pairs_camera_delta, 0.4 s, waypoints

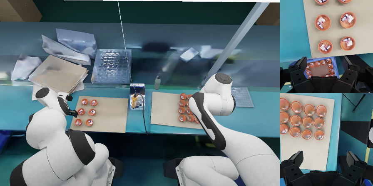R 346 99 895, -1 49 87, -1 87 -49, 85. L -482 154 1007, 0 48 88, 99 13 -8, 72. Camera 1141, 0 -47 -88

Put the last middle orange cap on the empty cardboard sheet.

done
